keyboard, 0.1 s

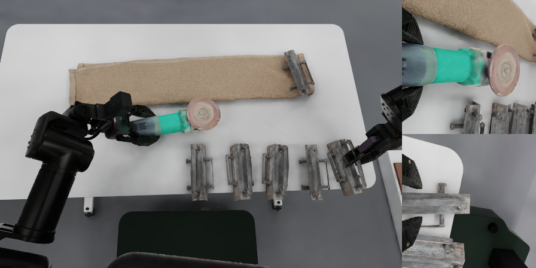R 484 817 179, -22 92 -32, -94 -29 -18, 44. L -98 836 292, 70 69 16, 22 0 -98, 59. Camera 858, 4 95 31, 100 -4 0

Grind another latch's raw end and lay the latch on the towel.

R> a1 f3 s1 L> x42
